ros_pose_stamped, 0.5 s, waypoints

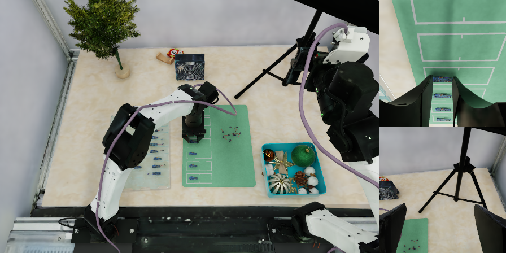R 315 -265 424, 99 -7 -11, -8 -100 -4, 86. L 317 27 22, 13 1 -99, -1 -100 -1, 27. Camera -155 16 959, 49 2 -87, 0 -100 -2
right_pose: {position: {x: 0.3146, y: -0.2651, z: 0.4242}, orientation: {x: 0.744, y: -0.043, z: 0.666, w: 0.009}}
right_gripper: {position: 0.0862}
left_pose: {position: {x: 0.3166, y: 0.0268, z: 0.0217}, orientation: {x: -0.998, y: 0.004, z: -0.063, w: 0.003}}
left_gripper: {position: 0.0272}

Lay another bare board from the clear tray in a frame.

right_pose: {position: {x: 0.3146, y: -0.2653, z: 0.4242}, orientation: {x: 0.744, y: -0.043, z: 0.666, w: 0.009}}
left_pose: {position: {x: 0.3167, y: 0.0266, z: 0.0197}, orientation: {x: -0.998, y: 0.004, z: -0.061, w: 0.002}}
left_gripper: {position: 0.0391}
